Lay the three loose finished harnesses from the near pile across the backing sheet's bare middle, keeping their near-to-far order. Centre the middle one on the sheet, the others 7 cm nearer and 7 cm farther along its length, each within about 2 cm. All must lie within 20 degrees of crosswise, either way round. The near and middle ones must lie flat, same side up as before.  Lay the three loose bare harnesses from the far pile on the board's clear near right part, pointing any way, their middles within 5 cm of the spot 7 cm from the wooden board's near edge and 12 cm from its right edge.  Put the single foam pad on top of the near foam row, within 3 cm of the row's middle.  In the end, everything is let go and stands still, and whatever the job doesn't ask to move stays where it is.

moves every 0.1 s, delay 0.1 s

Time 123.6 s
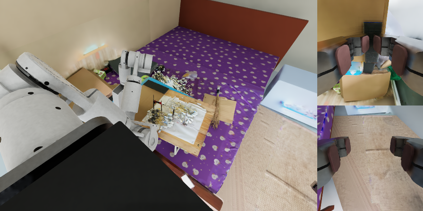C550 R702706280554568550568500427101e592647162 L443700399483598510446499416022e468637321 E545550

hold
hold
hold
hold
hold
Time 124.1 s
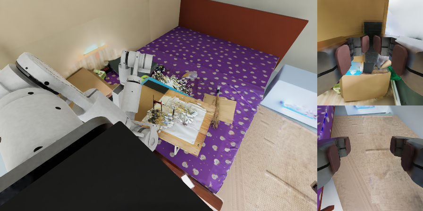C550 R702706280554568550568500427101e592647162 L443700399483598510446499416022e468637321 E545550

hold
hold
hold
hold
hold
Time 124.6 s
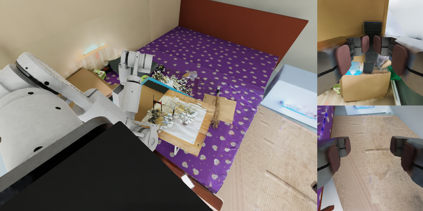C550 R702706280554568550568500427101e592647162 L443700399483598510446499416022e468637321 E545550

hold
hold
hold
hold
hold
